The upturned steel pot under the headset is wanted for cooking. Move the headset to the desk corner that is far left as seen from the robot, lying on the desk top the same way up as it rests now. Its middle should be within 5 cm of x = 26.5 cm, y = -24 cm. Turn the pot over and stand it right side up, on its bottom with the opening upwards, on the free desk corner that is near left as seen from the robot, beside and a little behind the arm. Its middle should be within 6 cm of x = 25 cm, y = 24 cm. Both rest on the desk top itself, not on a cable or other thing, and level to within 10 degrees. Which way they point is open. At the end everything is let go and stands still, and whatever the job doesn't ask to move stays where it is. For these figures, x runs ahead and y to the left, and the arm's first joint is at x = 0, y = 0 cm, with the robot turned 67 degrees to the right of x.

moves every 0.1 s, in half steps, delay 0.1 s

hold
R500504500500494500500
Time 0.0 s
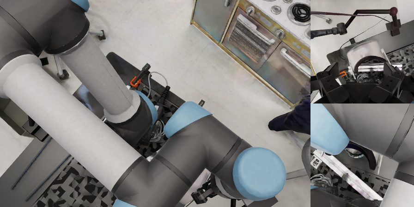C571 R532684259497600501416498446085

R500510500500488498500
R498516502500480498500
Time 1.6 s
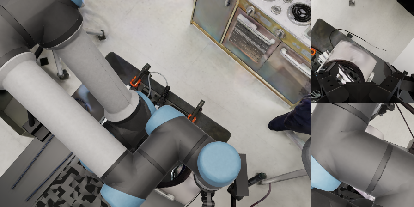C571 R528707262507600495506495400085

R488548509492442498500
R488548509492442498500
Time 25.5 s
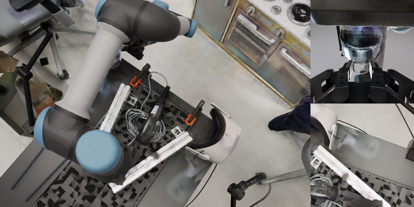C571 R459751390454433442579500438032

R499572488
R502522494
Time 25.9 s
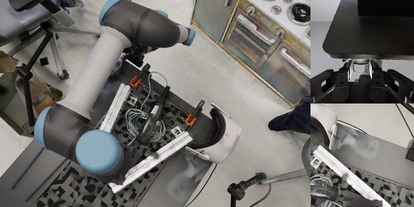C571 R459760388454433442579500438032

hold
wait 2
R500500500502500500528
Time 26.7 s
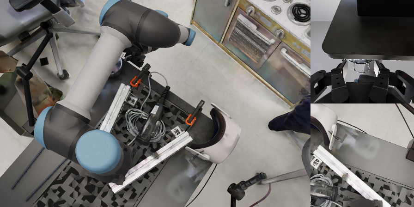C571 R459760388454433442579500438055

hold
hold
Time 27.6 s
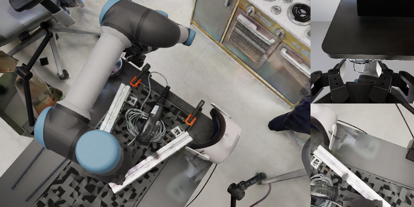C571 R459759388454433442579500438060

R549442560500500500524
R557430569500500500512
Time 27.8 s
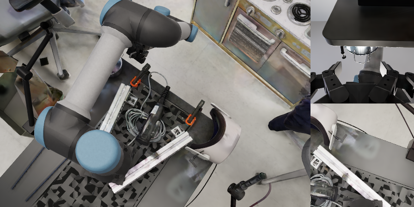C571 R464754394454433442579500438084

R540450548
R517480519
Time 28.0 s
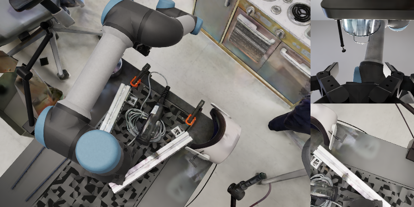C571 R467749399454433441579500438085

hold
hold
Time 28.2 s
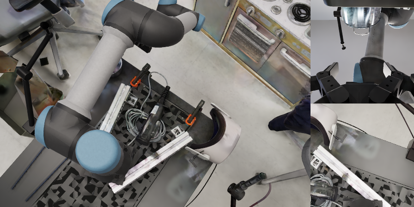C571 R468748400454433441579500438085

hold
hold
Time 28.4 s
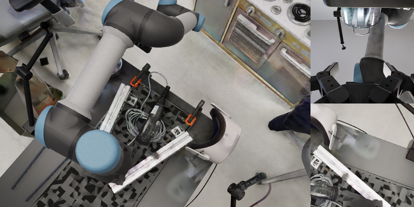C571 R468748400454433441579500438085

hold
hold
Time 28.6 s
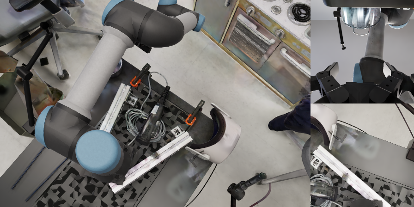C571 R469748400454433441579500438085

hold
hold
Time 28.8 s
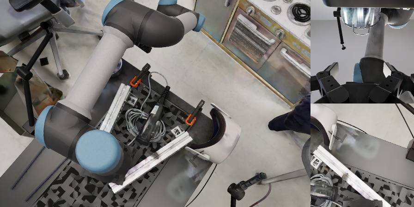C571 R469748400454433441579500438085

hold
hold
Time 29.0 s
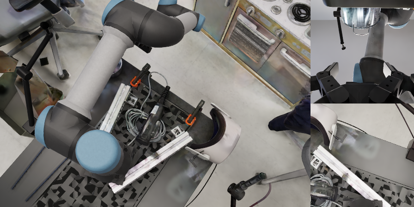C571 R469748400454433441579500438085

hold
hold
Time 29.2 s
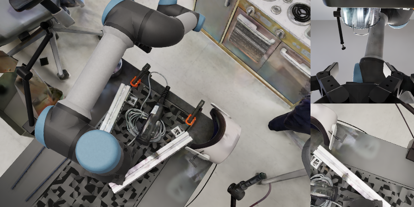C571 R469748400454433441579500438085

hold
hold
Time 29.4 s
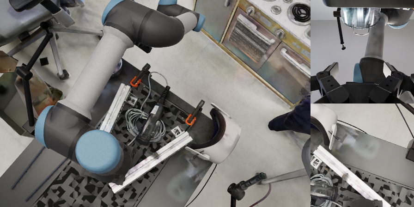C571 R469748400454433441579500438085

done
